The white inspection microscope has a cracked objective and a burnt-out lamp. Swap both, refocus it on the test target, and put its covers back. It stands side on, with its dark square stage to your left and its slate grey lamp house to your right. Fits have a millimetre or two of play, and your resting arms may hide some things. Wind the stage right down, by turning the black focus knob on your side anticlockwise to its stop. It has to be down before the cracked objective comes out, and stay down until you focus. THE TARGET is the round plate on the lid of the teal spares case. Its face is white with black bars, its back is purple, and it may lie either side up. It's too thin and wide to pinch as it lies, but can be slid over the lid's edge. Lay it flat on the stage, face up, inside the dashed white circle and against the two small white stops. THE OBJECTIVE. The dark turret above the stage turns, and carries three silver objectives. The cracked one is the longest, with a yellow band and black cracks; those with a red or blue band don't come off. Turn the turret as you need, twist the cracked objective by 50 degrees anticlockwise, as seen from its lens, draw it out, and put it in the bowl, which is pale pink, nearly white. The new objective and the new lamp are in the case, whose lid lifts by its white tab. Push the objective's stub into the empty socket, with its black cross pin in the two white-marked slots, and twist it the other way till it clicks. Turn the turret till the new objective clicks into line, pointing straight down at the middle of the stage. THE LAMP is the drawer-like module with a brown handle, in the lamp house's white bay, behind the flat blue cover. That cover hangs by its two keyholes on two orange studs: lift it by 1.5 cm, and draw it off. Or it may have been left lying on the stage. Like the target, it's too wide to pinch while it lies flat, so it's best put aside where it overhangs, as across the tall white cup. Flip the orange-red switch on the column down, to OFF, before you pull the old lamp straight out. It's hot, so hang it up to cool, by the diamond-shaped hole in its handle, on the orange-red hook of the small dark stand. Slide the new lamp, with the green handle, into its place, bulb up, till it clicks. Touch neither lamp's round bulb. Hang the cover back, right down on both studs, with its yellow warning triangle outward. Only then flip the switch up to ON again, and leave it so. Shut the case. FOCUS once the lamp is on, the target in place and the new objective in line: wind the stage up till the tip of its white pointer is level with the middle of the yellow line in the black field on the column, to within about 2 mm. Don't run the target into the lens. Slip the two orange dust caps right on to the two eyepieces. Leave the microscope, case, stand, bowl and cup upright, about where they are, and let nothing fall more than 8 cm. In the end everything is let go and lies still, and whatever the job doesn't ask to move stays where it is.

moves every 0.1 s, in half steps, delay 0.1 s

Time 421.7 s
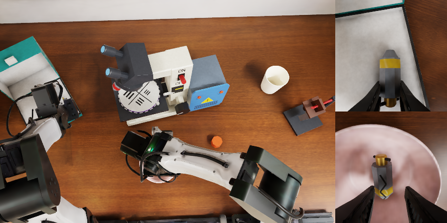C568 R497714288503600505600497500040 L413716337477581554592500539024

R475400522527484528500
R487418522535476527500 L500478500
R502438522538472522500 L500456500
R517450517537468518500 L512438500501498494490
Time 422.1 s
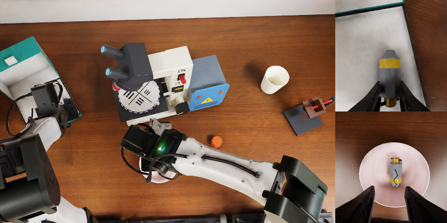C568 R494700292488598516599511507040 L413715337477582552592501539024

R523452515539466516500 L523420506505496491490
R527448514537466516500 L548424510507494481490
R529448516535466515500 L570440509505490471490
R524458512528472510500 L572460506505492471490
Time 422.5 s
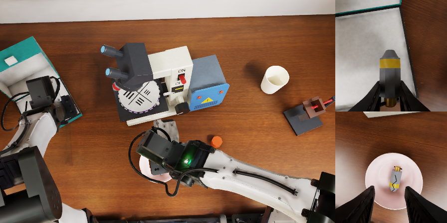C568 R496694293472591530595520526040 L417708335482586547591497541024

R525462514528474510500 L577462500503490467490
R527464514528474512500 L582456493498490464490
R526464512526476510500 L577452498501490467490
R526462510526476512500 L579446499503490467490
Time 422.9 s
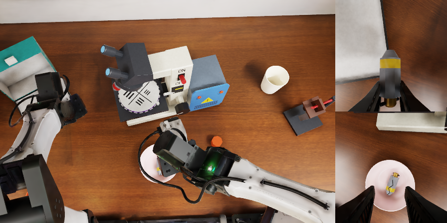C568 R499688295461584538589522541040 L428705332495591541588485544024

R522464509526472512500 L581448489498490466490
R523470504522474513500 L579448485497490468490
R518468501524472512500 L579444485497490468490
R516470499524472512500 L580442481494490466490
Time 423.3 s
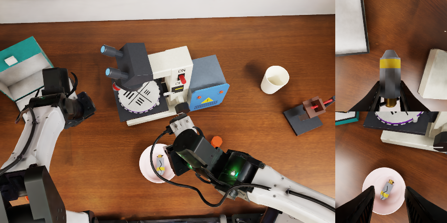C568 R503683298451575544582522553040 L439700328508593535584474549024

R516470499524472512500 L580442479494490466490
R514472498524472512500 L579440477493490467490
R513472496524472512500 L581438473493490467490
R511474494524472510500 L578438471493492467490
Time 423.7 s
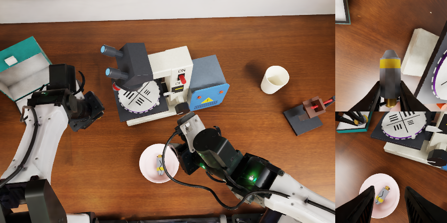C568 R506679299441565548574520564040 L450694323521594528577466554024

R510472496526472512500 L578434469490490465490
R507470495528472512500 L580434467488490465490
R509472492526472512500 L580434467490490465490
R507472493528472512500 L579434465488490465490
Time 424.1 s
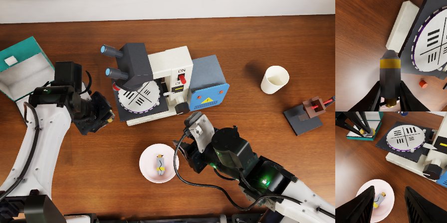C568 R508674301432554550566515573040 L461686317535591521569460560024

R507470493528472512500 L577432463486490466490
R504472489528474512500 L575434465486490466490
R504470489530474511500 L575432465486490464490
R506470489530472511500 L577430463484490462490
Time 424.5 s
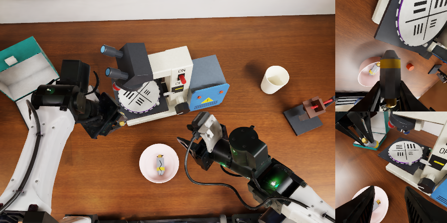C568 R510670302424541551558507581040 L471678312548587515561456566024

R506472489528474510500 L573434466484490464490
R506472485530472511500 L576432467482490464490
R505468483533472513500 L577430465480490463490
R505474483528474510500 L570436468482492464490
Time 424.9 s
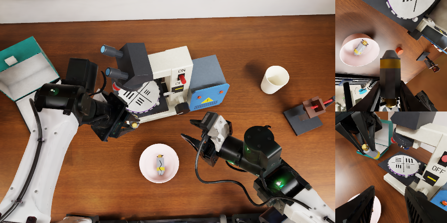C568 R512664304418528550551497586040 L481670308560579510551453572024

R507474481530472509500 L572436470480492463490
R511470480532472511500 L576432471475492459490
R509478478528474508500 L567440475478494465490
R508482474525472506500 L567440479478496465490
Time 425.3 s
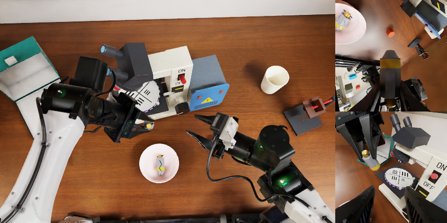C568 R515659305412514546544484588040 L491663305572569505540453579024

R510482476528472508500 L566444483480496465490
R511486478525472506500 L566446483480498465490
R504500477512476502500 L547458480480498475490
R504502475510478500500 L539466479478500479490
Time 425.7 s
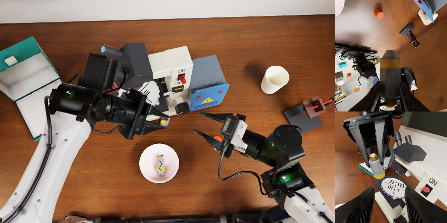C568 R517655304408504539537473589040 L500656304581558502532453582024

R507500479511480502500 L538470484483502481490
R509500482511482502500 L539470488487502480490
R507506483506484501500 L535474488487504482490
R505506481506484499500 L530480487485504484490
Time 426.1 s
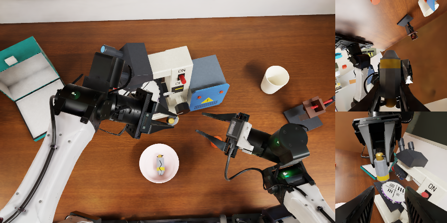C568 R519654303406500533532467589040 L504653304586552499528455585024

R505504483506486501500 L528484487486504486490
R506502485506486501500 L528486487486504486490
R506504487504488501500 L528490487484504488490
R506506487502490500500 L524494488484504490490
